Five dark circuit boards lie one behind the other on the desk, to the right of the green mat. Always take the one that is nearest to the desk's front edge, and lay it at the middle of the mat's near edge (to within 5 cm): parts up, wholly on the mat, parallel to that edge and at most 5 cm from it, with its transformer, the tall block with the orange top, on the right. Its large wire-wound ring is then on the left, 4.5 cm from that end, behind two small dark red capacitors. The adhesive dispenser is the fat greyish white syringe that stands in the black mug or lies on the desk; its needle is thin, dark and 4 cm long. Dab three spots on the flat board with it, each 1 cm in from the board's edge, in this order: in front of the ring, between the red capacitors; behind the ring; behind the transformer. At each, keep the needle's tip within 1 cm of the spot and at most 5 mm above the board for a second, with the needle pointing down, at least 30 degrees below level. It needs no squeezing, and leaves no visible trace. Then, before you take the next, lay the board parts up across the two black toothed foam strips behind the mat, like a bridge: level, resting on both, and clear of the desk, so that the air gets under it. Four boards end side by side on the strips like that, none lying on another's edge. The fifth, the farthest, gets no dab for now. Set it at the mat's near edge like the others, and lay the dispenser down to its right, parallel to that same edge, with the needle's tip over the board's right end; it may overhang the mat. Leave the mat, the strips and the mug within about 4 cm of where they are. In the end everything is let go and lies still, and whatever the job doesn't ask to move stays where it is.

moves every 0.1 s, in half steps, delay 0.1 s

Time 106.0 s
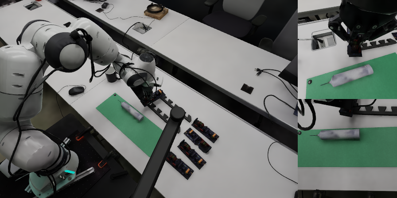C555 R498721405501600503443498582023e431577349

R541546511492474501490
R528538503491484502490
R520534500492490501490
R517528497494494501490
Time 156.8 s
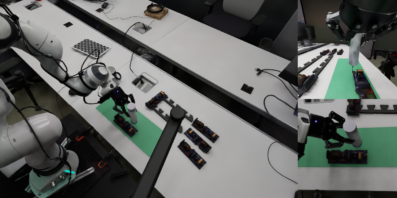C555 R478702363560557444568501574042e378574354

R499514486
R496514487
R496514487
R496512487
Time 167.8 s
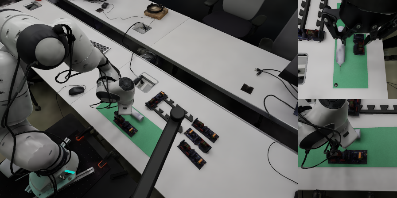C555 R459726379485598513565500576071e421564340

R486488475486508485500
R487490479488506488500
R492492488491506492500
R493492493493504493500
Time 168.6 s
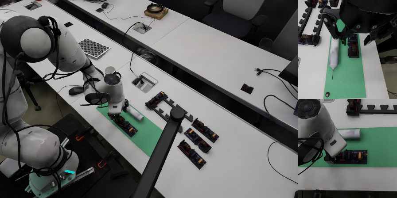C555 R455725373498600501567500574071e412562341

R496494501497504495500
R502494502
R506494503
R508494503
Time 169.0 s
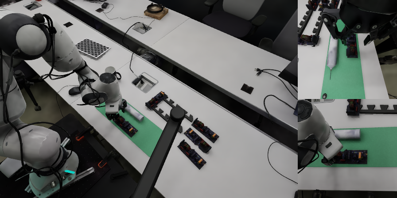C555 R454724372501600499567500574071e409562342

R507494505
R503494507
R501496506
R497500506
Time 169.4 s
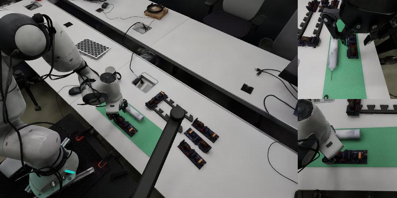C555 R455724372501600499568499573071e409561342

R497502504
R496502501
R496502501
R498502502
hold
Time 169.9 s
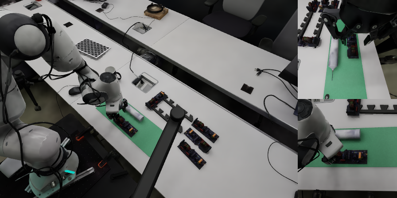C555 R455723372501600500568499573071e409561341

hold
hold
hold
hold
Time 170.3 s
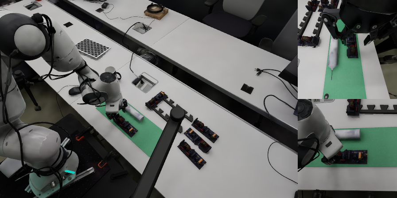C555 R454724372501600499568500573071e409561341

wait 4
R500522500
R502536500
R502540500
R508546499
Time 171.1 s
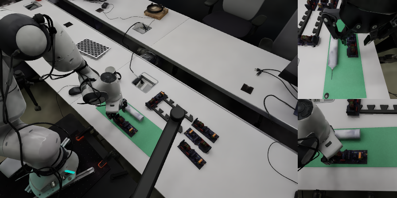C555 R453725373499600499568501573071e410562342

R513548498
R514546499
R513538498
R513534498
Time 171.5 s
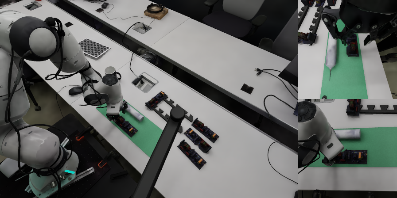C555 R453729373498600499569502573071e413565345

R510532500
R510532500
R510528500
R511528498
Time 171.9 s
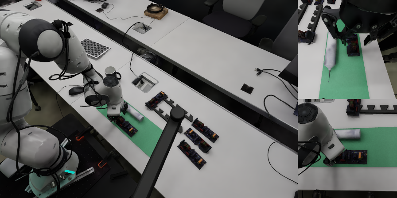C555 R454732373498600499569502573071e415567347

R511526498
R509522498
R509518496
R509516496
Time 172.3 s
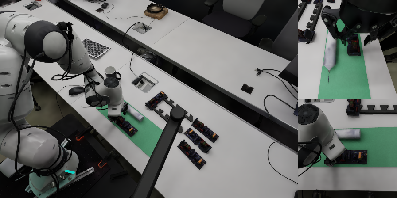C555 R454734373498600499569502573071e417569348

R509514498
R507512497501498496460
R505508497500498498460
R502504498500500500460
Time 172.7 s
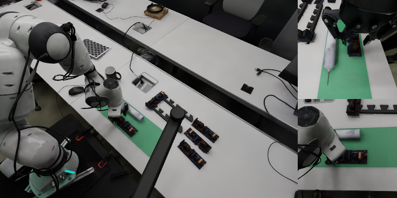C555 R455735373500600499568500573062e418570349

R500500500500500500460
R500498502500500500460
R500498502500500500463
R498498500500500500473
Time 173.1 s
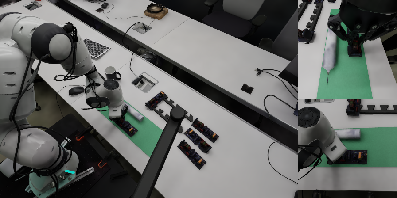C555 R455736372500600499568500573025e419571350

R498498500500500500478
R498498500500500500478
R498498500500500500478
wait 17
R498470500500492500490
R498442500500484500490
R504410501500472500490
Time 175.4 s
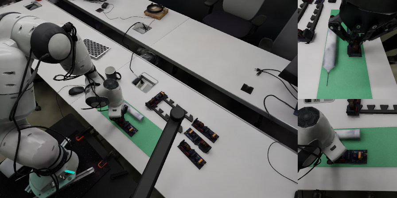C555 R455735373501600499567500575023e417569349

R508384501501466504490
R524390504501460506490
R538406505501458506490
R558438506501454506490
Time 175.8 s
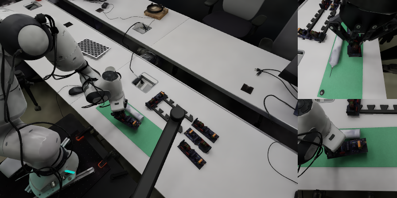C555 R458722375503600499551499586023e410562342

R578466508499450506490
R594486511497446504490
R609494518497446504490
R589502512495460503490
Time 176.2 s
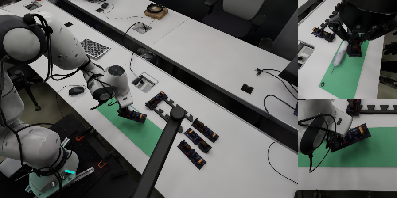C555 R467716377502600501529498596023e412559337

R591508515495458503490
R592514519494454501490
R576514516494462501490
R587514516494460501490
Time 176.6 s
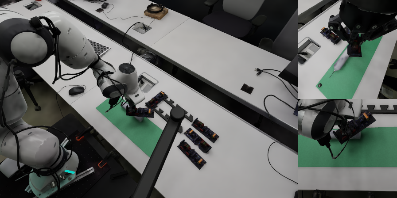C555 R478714380502600502508498600023e417561337

R594514517493456503490
R581514513495464503490
R591514515495460503490
R597514514495456503490
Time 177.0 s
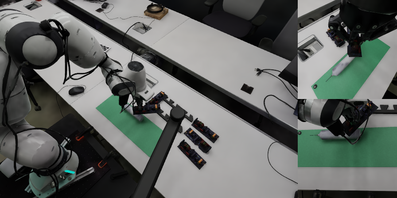C555 R487714383502600502489498599023e421564339

R579514510493464503490
R589514512493460503490
R597514514494454501490
R581516511496464501490
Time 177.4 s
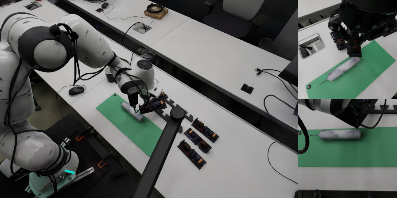C555 R497714386502600502470498595023e427567341

R590516510495462503490
R597516512493456503490
R582516507493464503490
R588520510493462503490
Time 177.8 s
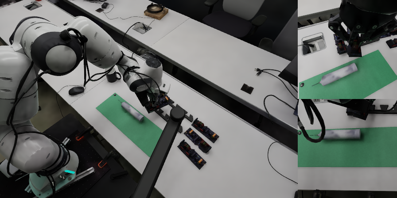C555 R506714389502600502452499588023e432570342

R588524510493460503490
R581538513493462503490
R573552513496466501490
R549572511495478503490
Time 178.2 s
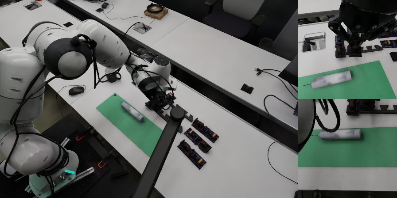C555 R515714392501600502437499578023e437575343

R531580508493486503490
R522574504494492501490
R520566504496494501490
R522556502
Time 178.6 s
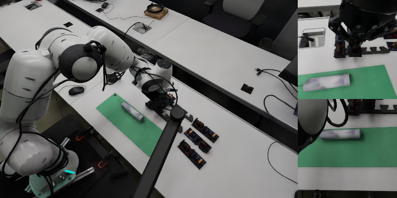C555 R516723395500600501432499573023e441581346

R524548500
R527538497
R528536493
R528534491
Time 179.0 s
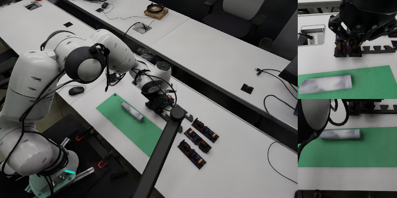C555 R515727396499600501431499572023e442584348

R528536491
R528536491
R528534491
R528534491
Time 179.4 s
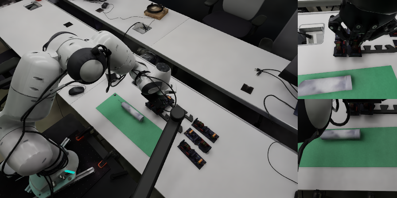C555 R515730396499600500431499572023e443586348

R528530491
R528526491
R528522491
R528520493
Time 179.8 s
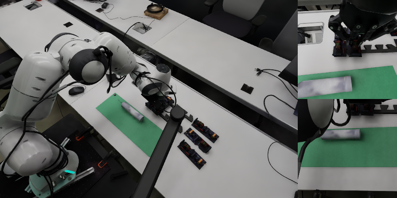C555 R515731396499600500431499572023e444587349

R524516492
R518512493
R509506498
hold
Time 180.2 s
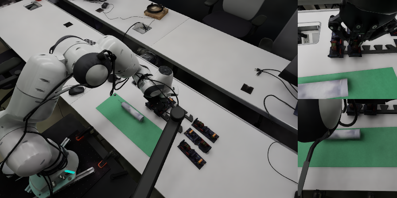C555 R519734395500600501431499572023e446589348

hold
R496500501
R496500499
R496500499
R496500499
R496500499
R496500499
R496500499
R496500499
R496500499
R496500499
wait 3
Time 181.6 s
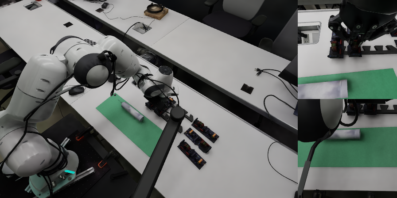C555 R519734395500600501430500572023e446590348

R499500496
R499500496
R499500496
R499500496
R499500496
R499500496500502500533
R499500496500500500533
R499500496500500500533
R500498498500500498523
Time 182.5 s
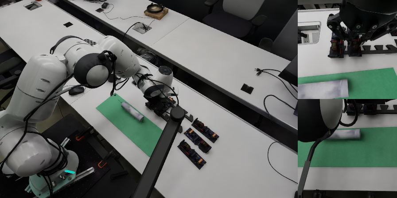C555 R518734395500600500431500572037e446590348

R504496501500500498514
R504496501500500498505
R502496502
R500496502
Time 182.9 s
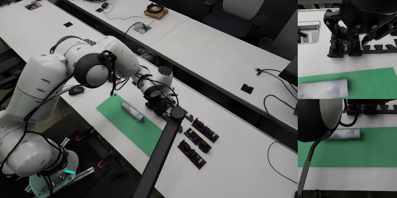C555 R519734395500600500431500572055e446590348

R500496502
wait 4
R500474498
R498450498
R502430488500508500515
R504418476498514500515
